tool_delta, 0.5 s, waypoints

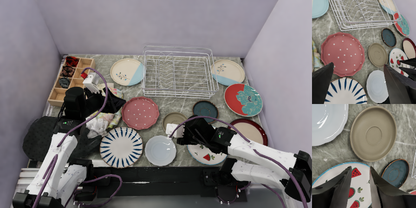R 170 856 364, -46 77 44, 9 -45 89, 32. L -136 721 451, 58 30 76, 76 -53 -38, 87. Camera 964, 4 86 52, 100 -4 0

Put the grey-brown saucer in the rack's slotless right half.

R501479524506499481501
